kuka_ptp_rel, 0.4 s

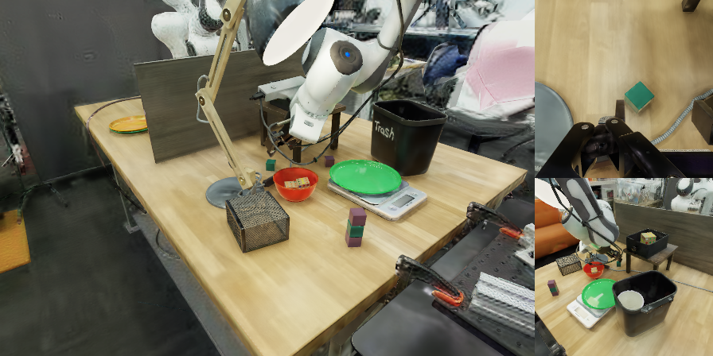R joints -4 37 6 -112 -140 171 -43, 643 52 72, 62 -6 -78, -4 -100 4, 64. Camera 29 567 434, 69 -53 -49, -61 -79 -2

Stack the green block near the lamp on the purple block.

PTP_REL {A1 0.18, A2 0.58, A3 -0.41, A4 0.90, A5 0.80, A6 0.98, A7 -1.00}
GRIP(64.5)
